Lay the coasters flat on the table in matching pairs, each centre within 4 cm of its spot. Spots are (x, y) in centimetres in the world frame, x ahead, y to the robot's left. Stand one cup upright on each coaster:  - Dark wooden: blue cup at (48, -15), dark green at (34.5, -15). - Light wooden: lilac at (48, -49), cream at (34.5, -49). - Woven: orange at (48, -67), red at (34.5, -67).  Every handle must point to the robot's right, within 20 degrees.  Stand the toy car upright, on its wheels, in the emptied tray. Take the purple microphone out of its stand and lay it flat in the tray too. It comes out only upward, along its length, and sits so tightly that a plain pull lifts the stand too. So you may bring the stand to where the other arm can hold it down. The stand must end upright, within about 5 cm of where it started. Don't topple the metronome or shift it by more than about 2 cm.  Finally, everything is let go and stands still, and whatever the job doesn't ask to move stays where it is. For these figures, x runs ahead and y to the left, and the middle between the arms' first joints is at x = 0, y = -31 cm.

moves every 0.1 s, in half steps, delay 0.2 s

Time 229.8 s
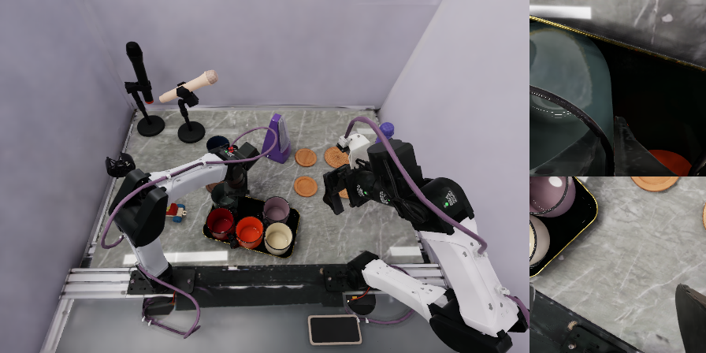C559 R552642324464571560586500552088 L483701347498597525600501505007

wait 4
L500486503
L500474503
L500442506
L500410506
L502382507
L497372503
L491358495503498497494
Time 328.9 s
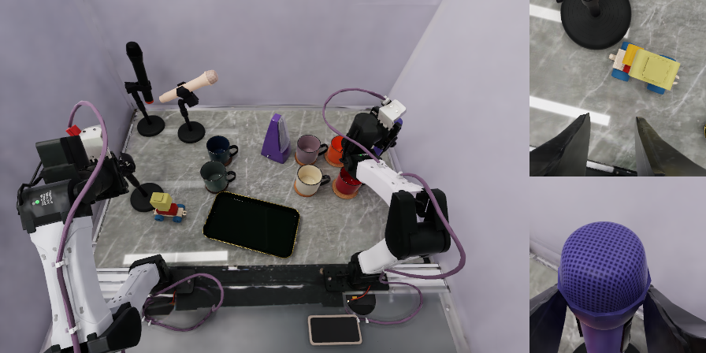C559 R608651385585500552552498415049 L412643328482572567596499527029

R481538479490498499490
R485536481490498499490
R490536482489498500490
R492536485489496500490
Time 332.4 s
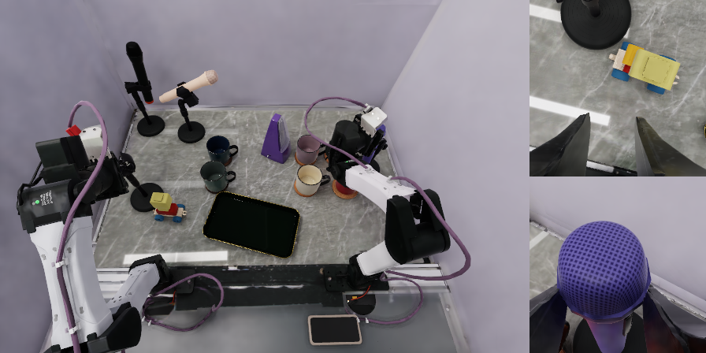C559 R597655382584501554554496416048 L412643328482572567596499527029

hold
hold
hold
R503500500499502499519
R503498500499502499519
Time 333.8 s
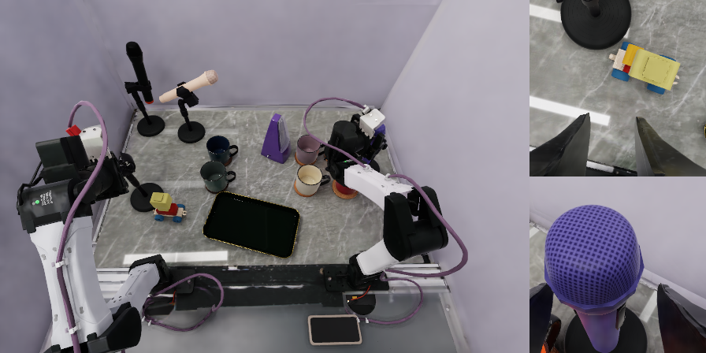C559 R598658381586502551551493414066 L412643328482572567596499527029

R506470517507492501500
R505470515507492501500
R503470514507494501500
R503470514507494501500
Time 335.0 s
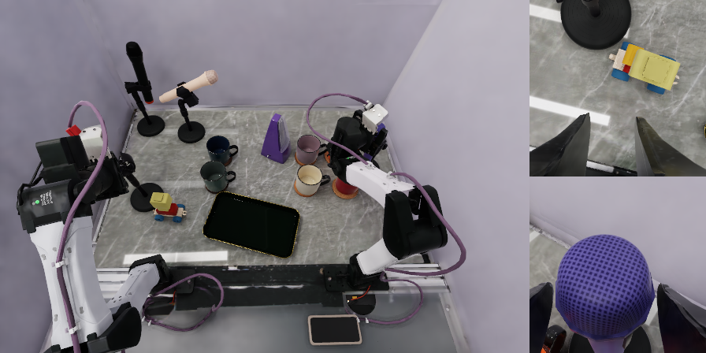C559 R599655384585502553553493416066 L412643328482572567596499527029

R500496497
hold
hold
hold
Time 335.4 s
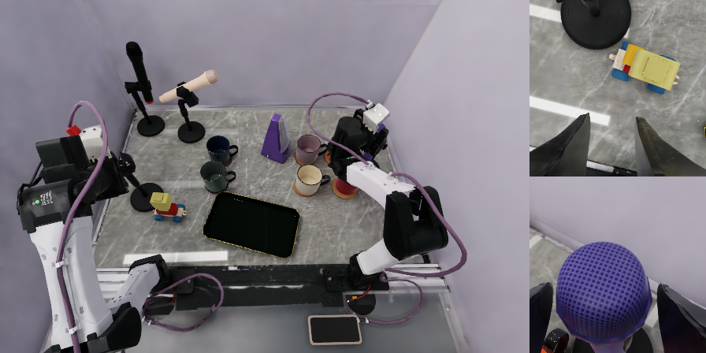C559 R599654384585501553553495416066 L412643328482572567596499527029

R500502500500500500460 L500500500500500500522
R500502500500500500460 L500500500500500500522
R500502500500500500460 L500500500500500500516
R501502499500500500460
R501502499500500500460
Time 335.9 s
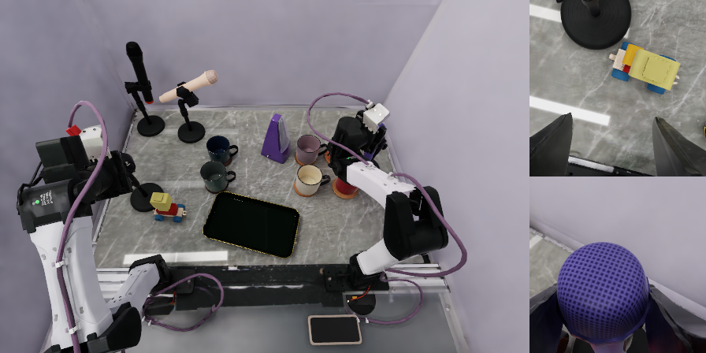C559 R599654384585501553553495416050 L412643328482572567596499527051

R500502500500500500460
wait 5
R508494497
R515486495
R529474492
R542462490
R553446487
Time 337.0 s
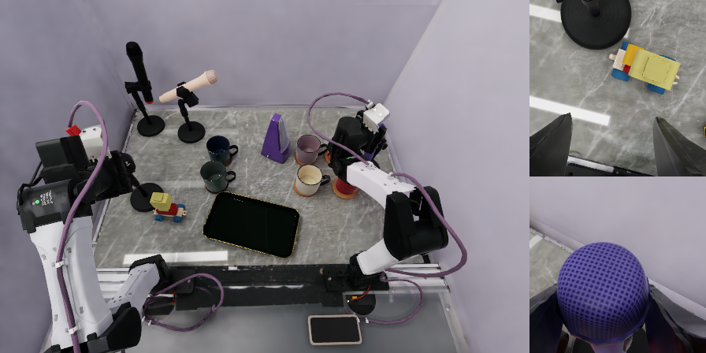C559 R600654384584501554554495416050 L412643328482572567596499527051

R556430484
R543404489
R530378495510498501490
R514356502518498501490
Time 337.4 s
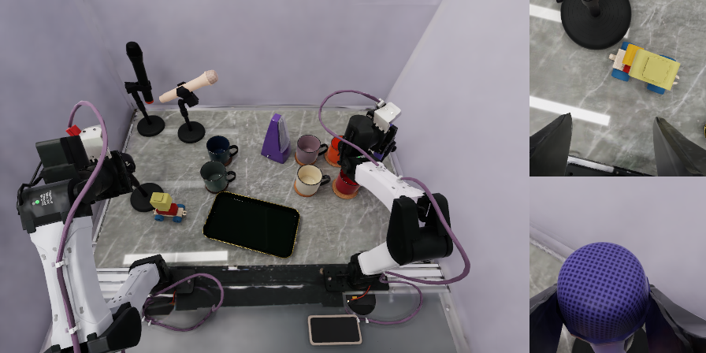C559 R608653382585505552552489415050 L412643328482572567596499527051

R503340503528496502490
R501334499533498503490
R501338493531498502490
R498350490528496502490
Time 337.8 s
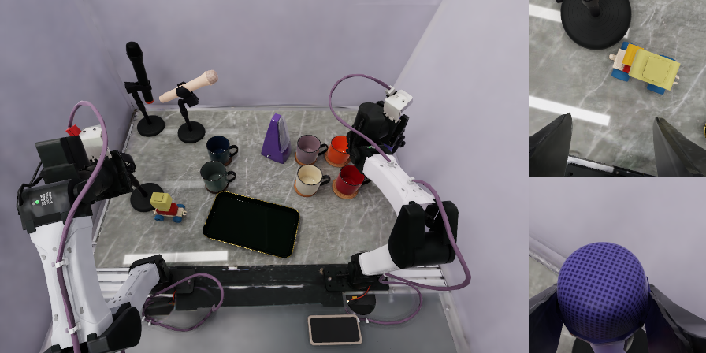C559 R610641383584506553553488416050 L412643328482572567596499527051

R493362488526492502490
R474370490523480502490 L513504515499514499500
R457370490523468502490 L529508530496528496500
R437374491524456503490 L541510544494542495500
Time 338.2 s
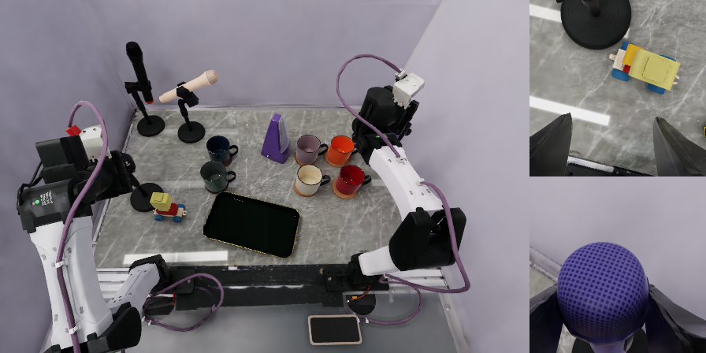C559 R609630384583505555556490418050 L412643328482572567596499527051

R423376491527448503490 L551512553494552492500
R412382492528444505490 L556506555498556490500
R408386493528442505490 L558498555504558490500
R408392490528442505490 L563490553507560490500
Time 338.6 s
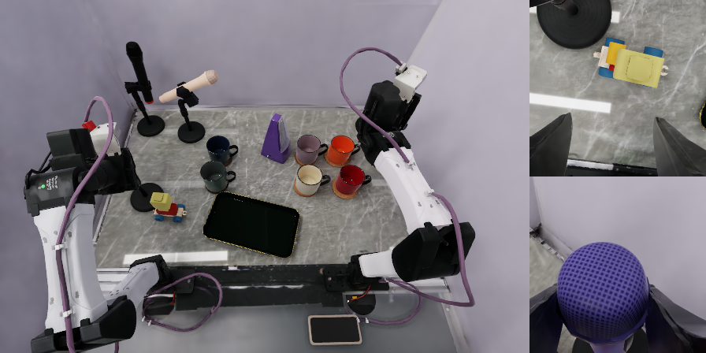C559 R601625383570508571571489431050 L417648334496578563599497510051

R406394486530442506490 L563488553510560490500
R405396482531442507490 L567486552511560488500
R403398481531442507490 L568490550512560487500
R400404478530442509490 L570492549511560485500
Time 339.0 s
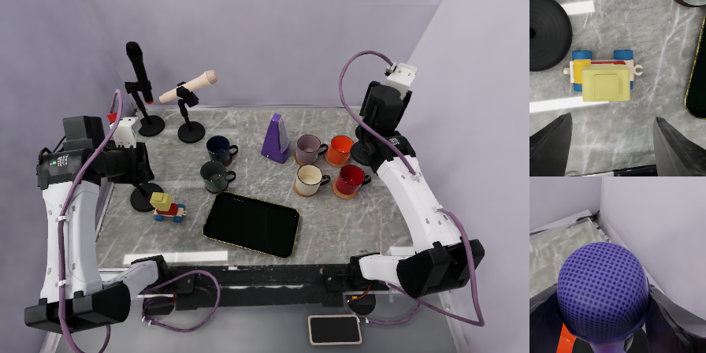C559 R588623383549511586587490452050 L425650341516579559599491485051

R400410478530440509490 L571492547512560484500
R399416476529440510490 L574492547512560484500
R399418474529440510490 L577492547514560483500
R396418471530440512490 L578494546515560481500
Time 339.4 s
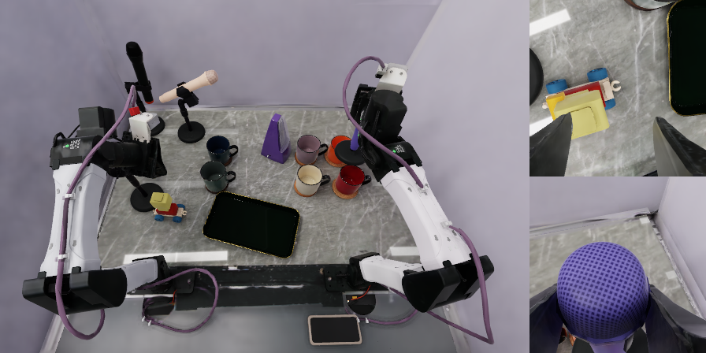C559 R575621380524514596597493476050 L433653347535578552591485462051

R393418468532440513490 L578494546515560481500
R393416468532440513490 L579496544516560480500
R394412467533440514490 L582496544515560478500
R394410467534440516490 L583500543516560477500
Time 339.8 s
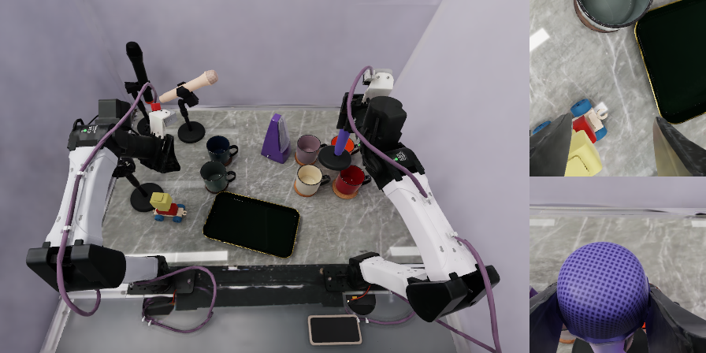C559 R562624376498518598600495503050 L443656354552575542577479440051

R396408465534440516490 L583500543516560477500
R396408465535438519490 L583502540518560475500
R396406465535438519490 L585502538519558474500
R397406469535438519490 L585504535519558471500
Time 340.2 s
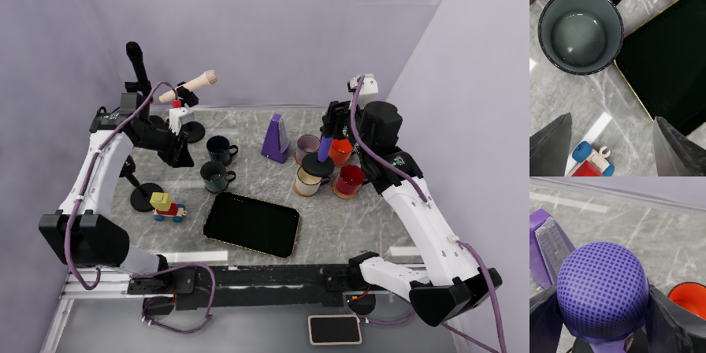C559 R549626373473521594596499528050 L453660360566570528558476423051

R396408471536438520490 L585504533520556470500
R397410475536436520490 L583502534523556467500
R397416481536434520490 L582502530523554464500
R401422489536434520490 L580500528524552462500
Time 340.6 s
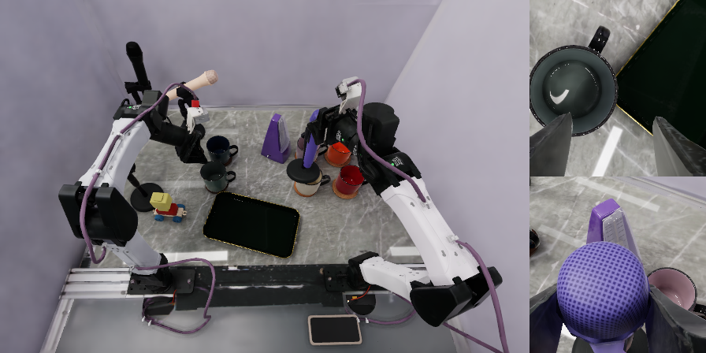C559 R538627368450522584586504550050 L463665366577562514536475410051

R402428493536434520490 L580500528526550461500
R412434494536434520490 L581500524526548458500
R418440494535432519490 L583500523525546455500
R428448495535432519490 L586502520524546454500
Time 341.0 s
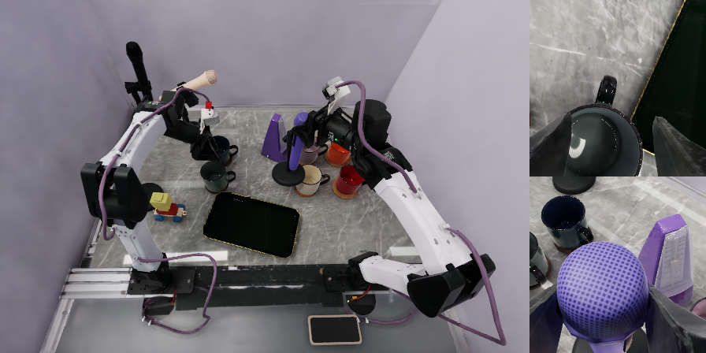C559 R527629367429519568570507571050 L473670372586552501512481403051

R439454498535432519490 L588502520524544451500
R455458499539436520490 L592506507518540454500
R463458498543438521490 L596512491511538459500
R470454494543446518490 L582504483505530466500
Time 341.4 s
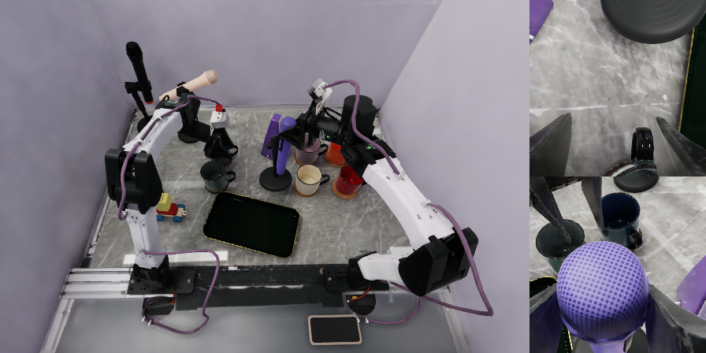C559 R519635368413518546548513587050 L484675378591539488490492401051

R477468492542452517490 L556486487503520473500
R484480488540460516490 L529476486498510479500
R490490488536464514490 L512468487497506483500
R491492492533468512490 L508468488495504485500
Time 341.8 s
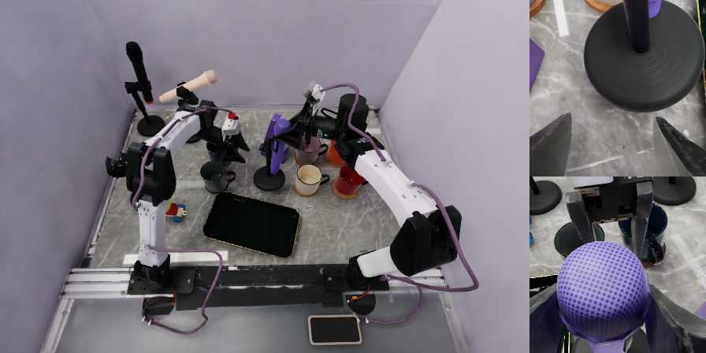C559 R516639370405511530532510594050 L494680377592532478478498403051

R491478492530474512490 L508470488494502486500
R491470492531480510490 L508476486491502486500
R495466490531484510490 L507482487491502489500
R497468492530488509490 L502486489491502492500
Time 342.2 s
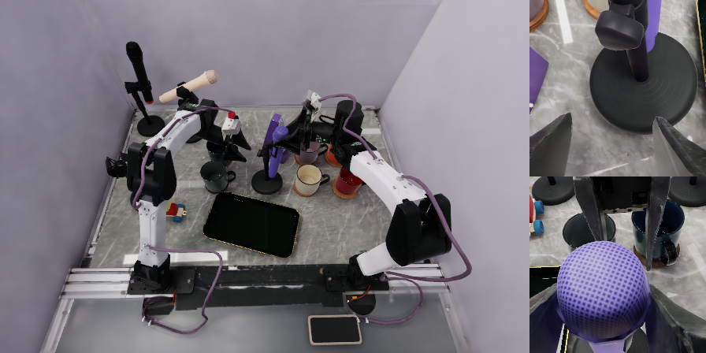C559 R516646369403509523524510597050 L494677377593529478477500403051

R497472494527488509490 L501490493496500496500
R497476494526490508490 L501494499
R496476496524490509490
R497476497524490509490
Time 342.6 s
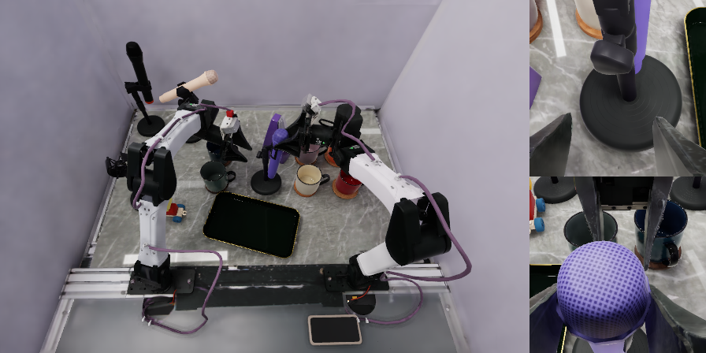C559 R516648369403508521522508597050 L495675375594525476476497403051

R496472499524490509490
R496464499524492509490
R497458497523492508490
R497456497523492508490
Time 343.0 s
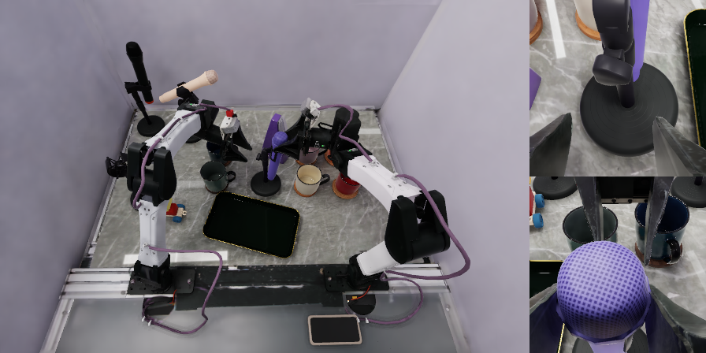C559 R516651369403507521522507597050 L495675375594525476476497403051

R497454497523492508490
R497456497523492508490
R497456497523492508490
R499460499519494506490
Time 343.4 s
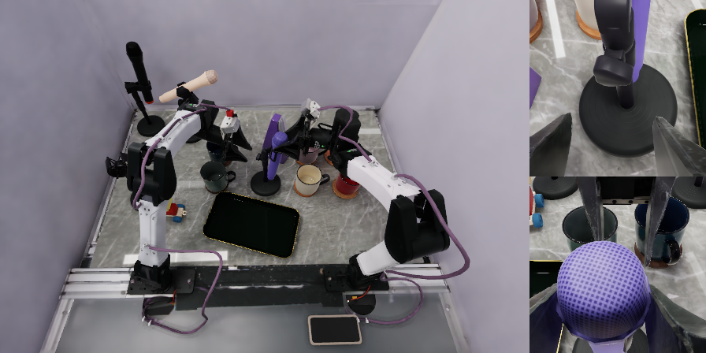C559 R515650368402506520520506598050 L495676376594525476477497403051

R499466501517498505490
R499472504513500504490
R500478506510502504490
R500482506507502501490
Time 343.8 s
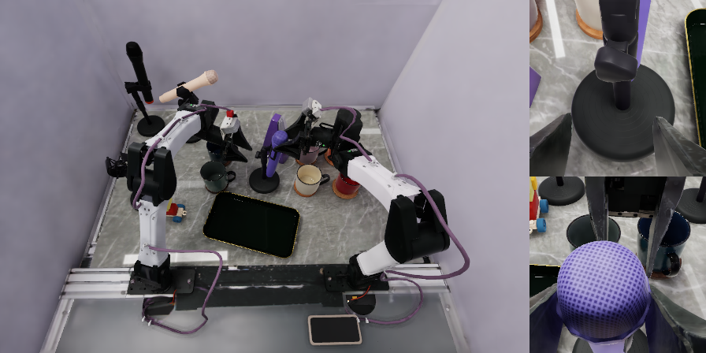C559 R515647368401503517517501599050 L495676376594525476477497403051

R500486506
R502490504
R502492504
R500496503
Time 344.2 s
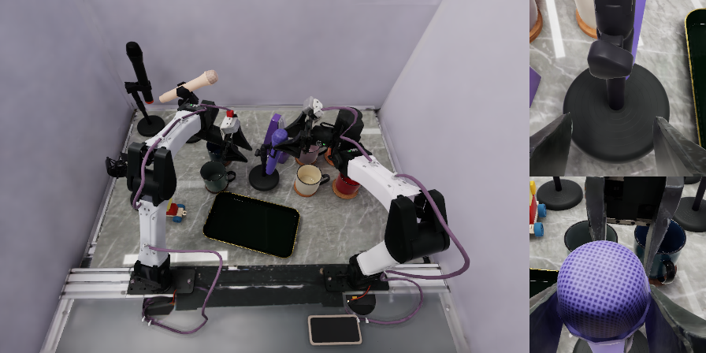C559 R515646368401502517517499599050 L495676376594525476477497403051

hold
hold
L499504499
hold
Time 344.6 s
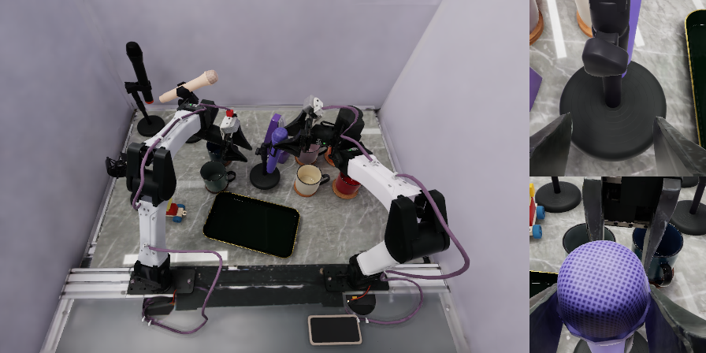C559 R515645368401502517517498599050 L495675376594525477477497403051

hold
hold
hold
hold
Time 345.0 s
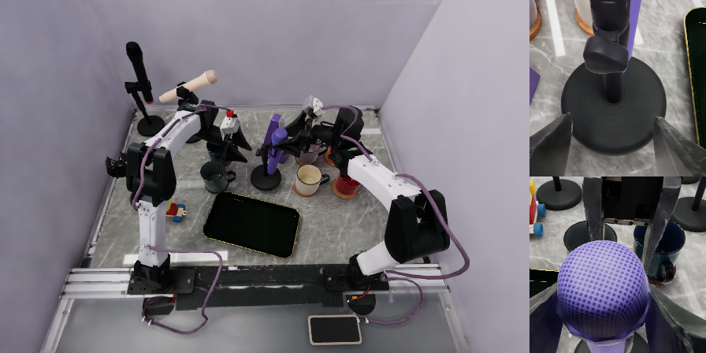C559 R515646368401502517517499599050 L495676375594525477477497403051

R500496500
R501496499
R500496497
R504514496
R508530494
R508530494
R508542494
R505550494
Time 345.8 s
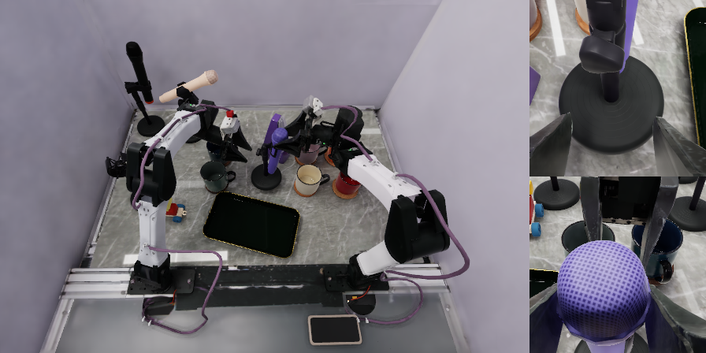C559 R515646369402502518518498598050 L495676375594525477477497403051

R504546493
R503548494
R503548497
R503548497
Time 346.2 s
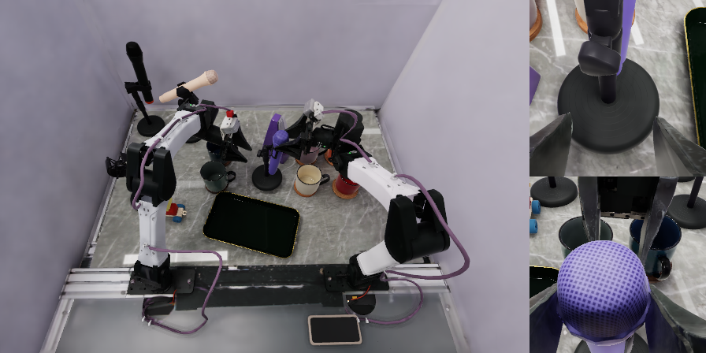C559 R516648368402502518518498598050 L495676375594525477477497403051

R503550497
R507548496
R513546495
R517544494494498500490
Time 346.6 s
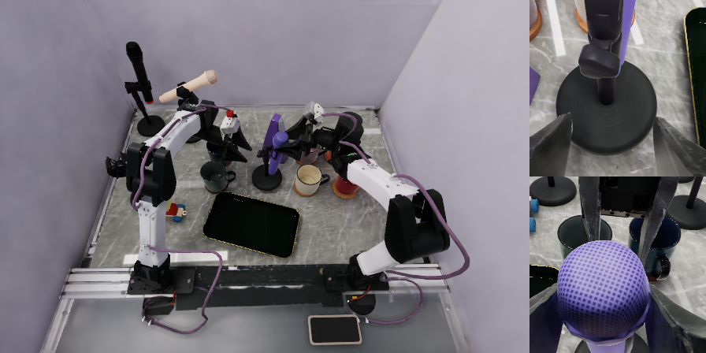C559 R516649368402501518518496598050 L495676375594525477477497403051

R520540491494498500490
R514536488
R507532487494498500490
R502530486494496500490
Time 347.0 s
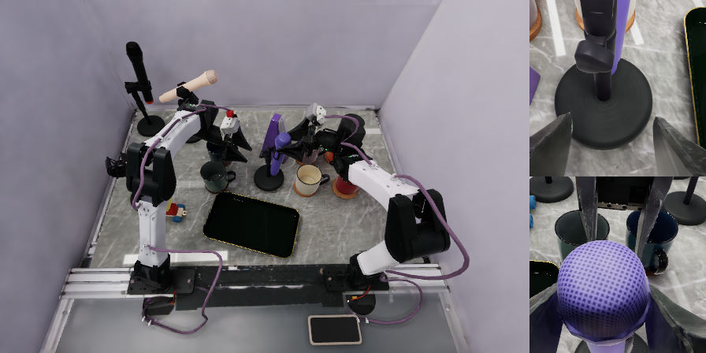C559 R519651368402501519519496598050 L495676375594525477477497403051

R501530487494496500490
R501528487494496500490
R502528489494498500490
R501526490493498499490
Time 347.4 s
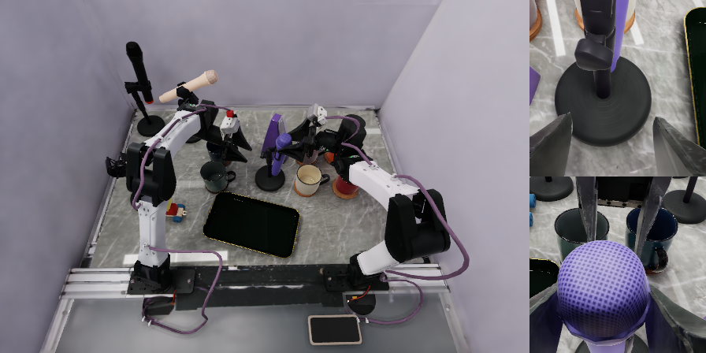C559 R519651368402501519519495598050 L495676375594525477477497403051

R501520493493498499490
R501520496491498497490
R500520497491500497490
R500518497491500497490
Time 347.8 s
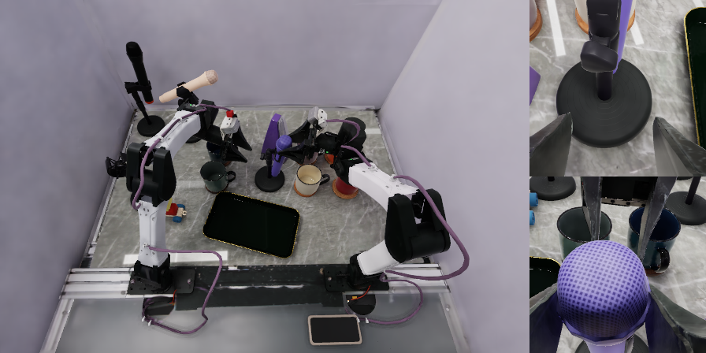C559 R519652367402500518518494598050 L495676375594525477477497403051

R500518497491500497490
R500518497491500497490 L520504513
R500518497491500497490 L542508526500502497500
R500518497491500497490 L563518521
R500516497491500497490 L574526512
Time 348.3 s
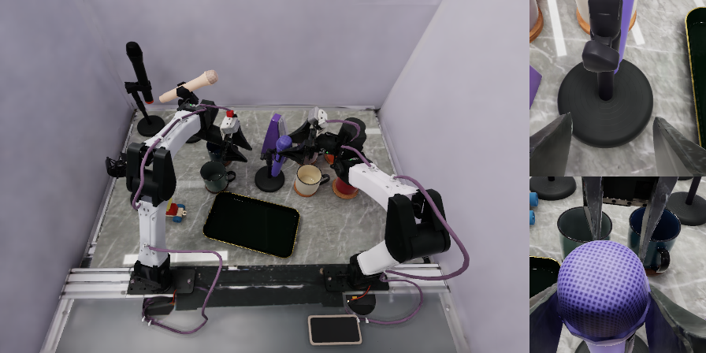C559 R519652367402500518518494598050 L495676376594525477477498403051

R499516499490500499490 L565532504
R500516500490500499490 L557534498493498502500
R500516500490500499490 L545518504
R500516500491500497490 L543510504
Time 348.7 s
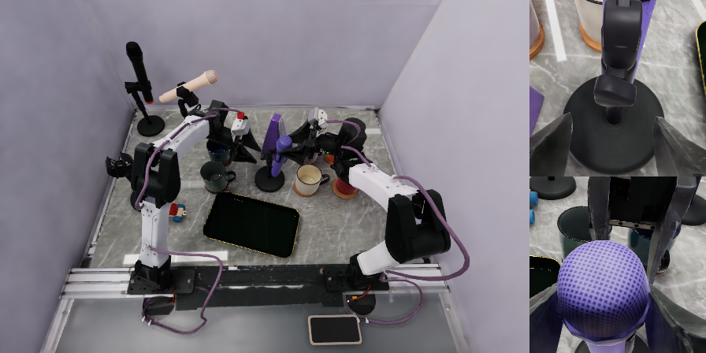C559 R519652367402500518518494598050 L505679375594524475475497403051

R500516500491500497490 L537500507
R500516500491500497490 L535496503
R500514500493500499490 L531498502
R499514499493500499490 L527500501
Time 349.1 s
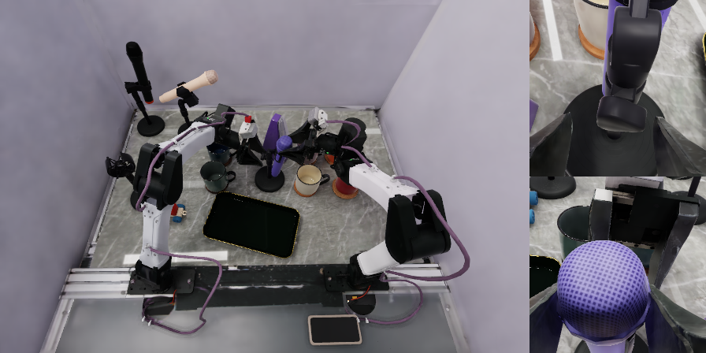C559 R519652367402500518518494598050 L509682375594525476476496403051

R497514500493500499490 L526502502
R499514499493500499490 L527502501
R500512500493500499490 L521500501
R501512501 L516498501
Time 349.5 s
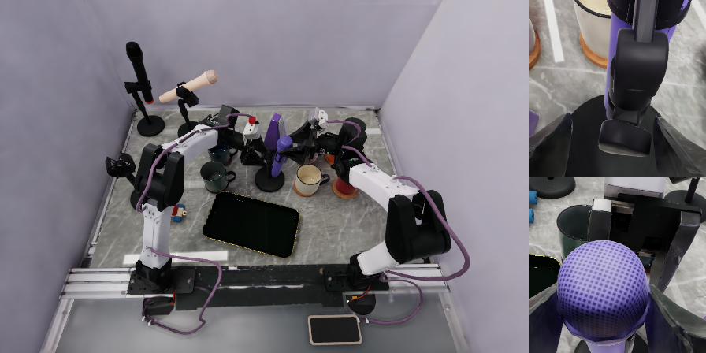C559 R519652367402500518518494598050 L512682375594525476477496403051

R499510501 L511496502
R499510501 L509496503
R497510500 L507498501
R497510500 L507498501
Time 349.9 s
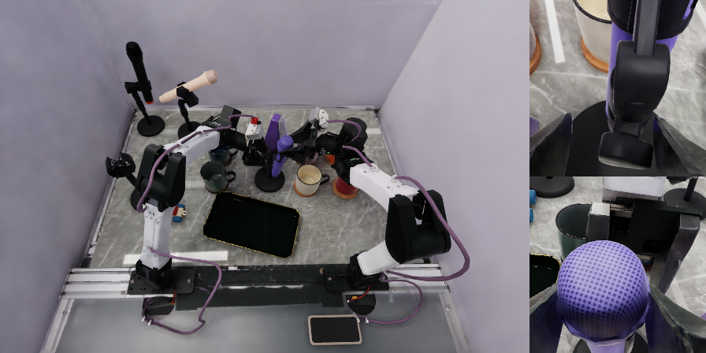C559 R520652367402501519519495598050 L513683375594524477477496403051

R497510500 L508498500
R497510500 L506498500
R497510500 L503498500
R497508500
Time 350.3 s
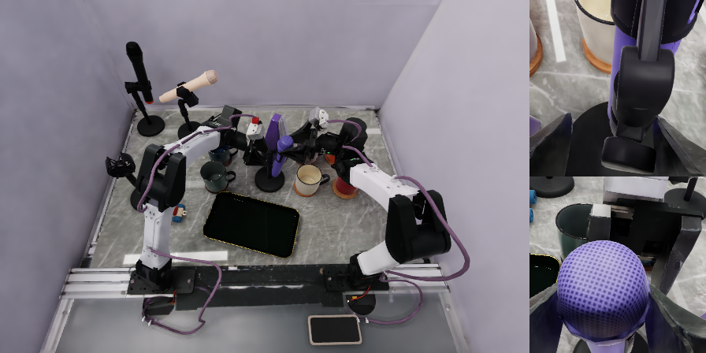C559 R520652367402501519519495598050 L514682375594525477477497403051

R497508500
R497508500
R500510506 L497500497500500500460
R503512508 L497500494500500500460
R503514511 L498498496503500500460
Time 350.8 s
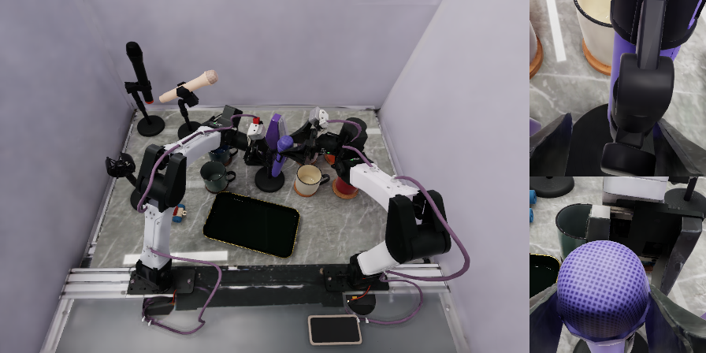C559 R520653367402501519519495598050 L514682375594525477477495403041

R499512507497494500490 L499498504504500498477
R499512507497494500490 L499498504504500498477
R499512504497494500490 L499498504504500498477
R497512503494496500490
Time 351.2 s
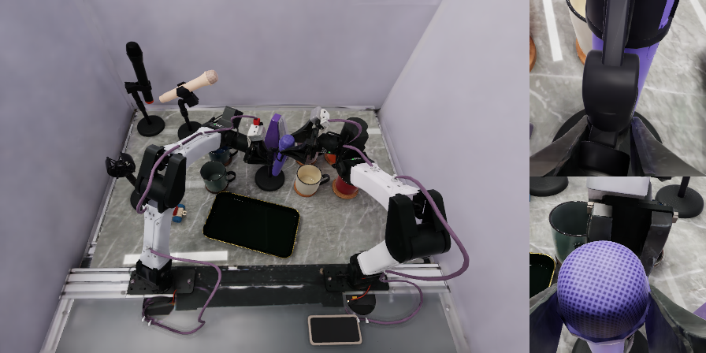C559 R521653369402501521521495598050 L514683374594525476477496403024

R497512503497496500490
R497512503497496500490
R496512502494496500490
R496512502
R496512502
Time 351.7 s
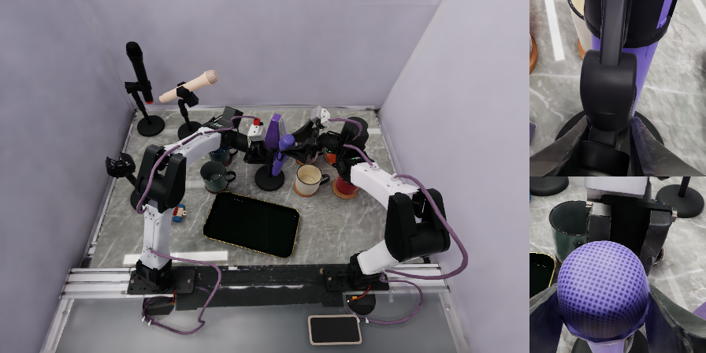C559 R521653369402501520520495598050 L514683374594526477477497403023

R496512502
R497506500 L500500500
R497500500 L500502500
R499490499
R500480500
R503466497
R503452494
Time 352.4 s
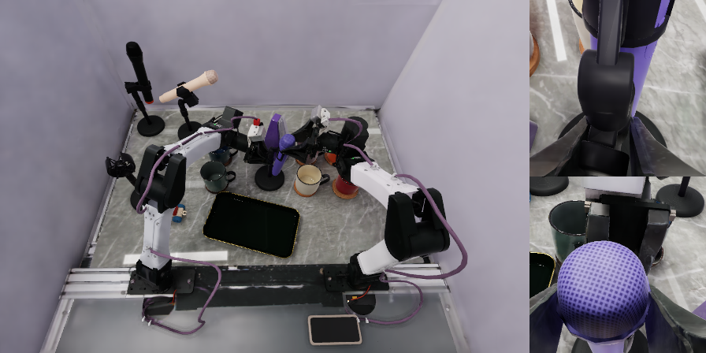C559 R521653369402501521520496598050 L514683374594526477477498403023

R507424490
R509396484500494503490
R512368481502494504490
R516344477509494505490 L500504500
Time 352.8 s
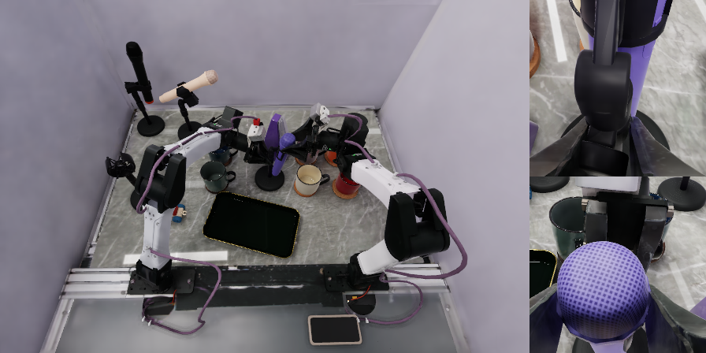C559 R522652370402505520520501598050 L514682374594525476476496403023

R515348475517494508490 L500506506507500501490
R515354475527494509490 L498508511511498502490
R518332475536496512490 L496512513510496504490
R518334478539496511490 L495514514510496504490
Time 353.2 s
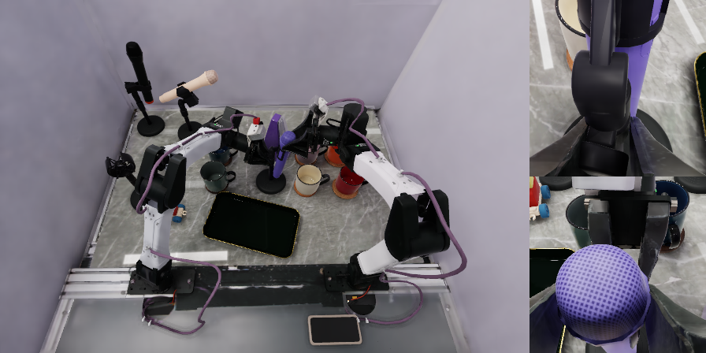C559 R522650370402510519520514597050 L515681372594522473474493404023

R516334480543494513490 L493514516509496505490
R516340480549496513490 L495516514506496505490
R516342482551496512490 L495516511503496506490
R515342484553496514490 L495514509499496504490
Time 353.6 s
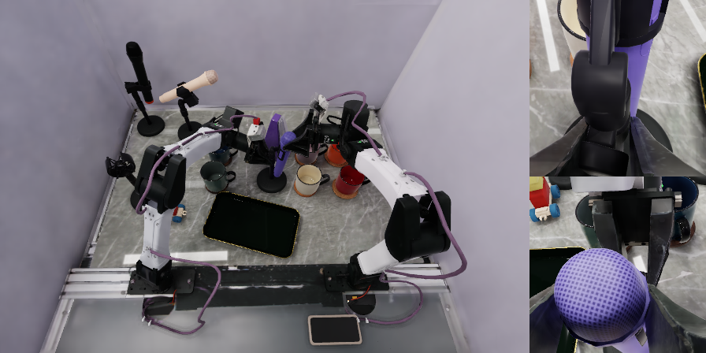C559 R522649369402512518520520596050 L515681373594523474474498404023

R515340484556496514490 L495512506496496504490
R514342485558496514490 L493512504493496504490
R514344485558496514490 L493514504492496506490
R514344485560494512490 L492514503492496506490
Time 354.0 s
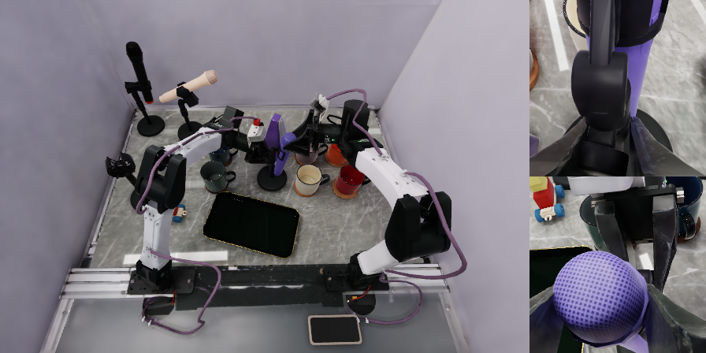C559 R522649369402512518521522595049 L516681373594523474474501404023

R514346485560494512490 L492514503492496506490
R512348487560496512490 L490516505492494506490
R511356488558496514490 L490524505490494507490
R510362490557496512490 L490530505489494509490
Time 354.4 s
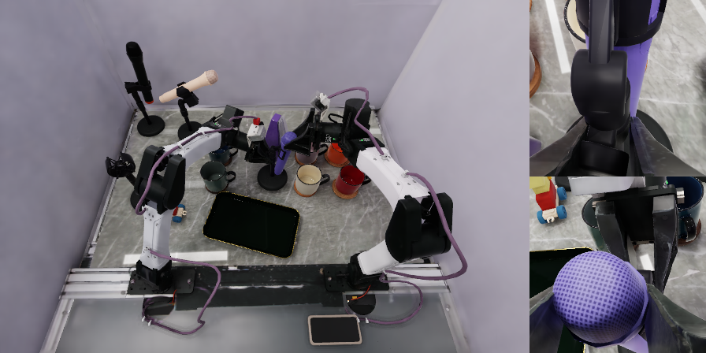C559 R523647368402512518520522596049 L516679373594522474473502404023

R514336488557496512490 L490532505488494507490
R514336488557496512490 L489532506488494507490
R514340488557496512490 L489534506488494510490
R514348488558496511490 L488542507486492512490
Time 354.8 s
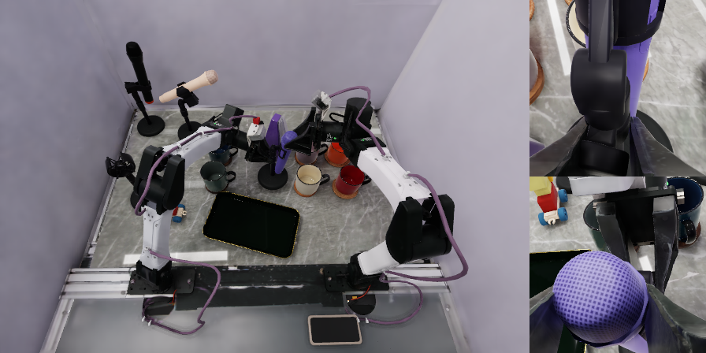C559 R523645368402512518520522595049 L516677373594521474473503404023

R512356490558498511490 L488548507485492513490
R511358488558498511490 L486550506485492513490
R515332487558498511490 L488552507486492515490
R511352488554498510490 L490538505486496509490
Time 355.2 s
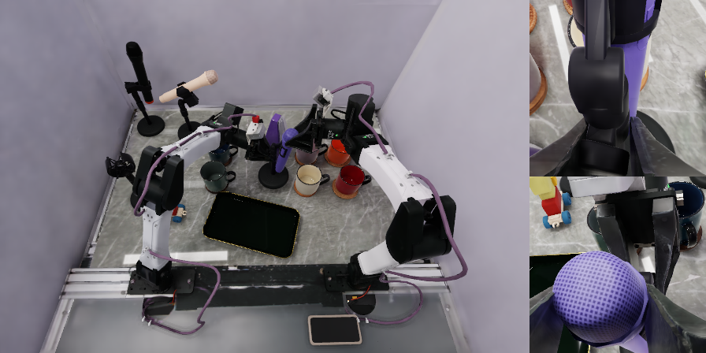C559 R524640368402510517519521596049 L516678373594523476474504403023

R500500500500500500490 L500500500500500500490
R500500500500500500490 L500500500
R499530518491504497490
R496524521496504499490 L503500497
